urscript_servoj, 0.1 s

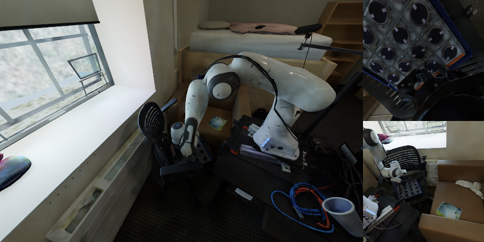R joints 27 73 0 -103 8 175 11, 464 216 -255, -3 -2 -100, -12 99 -1, 45. Camera 117 684 618, 44 -63 -65, -82 -57 0
servoj([0.4700, 1.2799, -0.0052, -1.7984, 0.1380, 3.0520, 0.1896])
rq_move(125)

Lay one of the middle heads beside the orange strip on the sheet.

servoj([0.4735, 1.2552, -0.0086, -1.8187, 0.1385, 3.0389, 0.1914])
rq_move(179)
